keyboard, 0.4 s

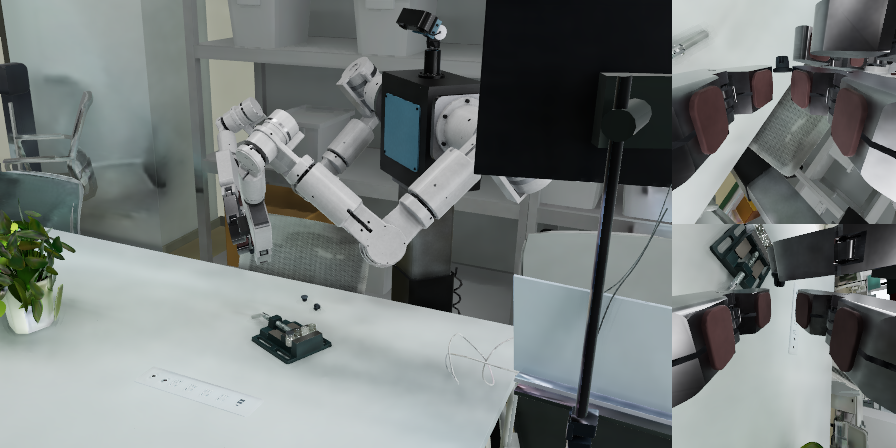R -242 692 1736, 19 50 -84, -22 -81 -54, 38. L -196 698 1724, -5 72 69, -26 -68 69, 24. Camera 885, 0 34 94, 100 0 0

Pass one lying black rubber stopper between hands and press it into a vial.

R> d1 s1 x1
